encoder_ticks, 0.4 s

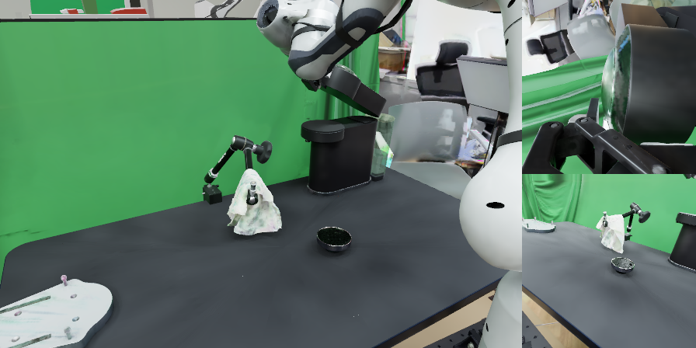R joints -17 29 16 -85 -78 123 16, 781 -216 402, 38 -79 -47, -12 47 -88, 84. Camera -146 422 561, 84 -37 -41, -41 -91 0
1853,2382,2235,1075,1157,3444,2232,84

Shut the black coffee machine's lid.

1859,2394,2231,1089,1151,3423,2223,84
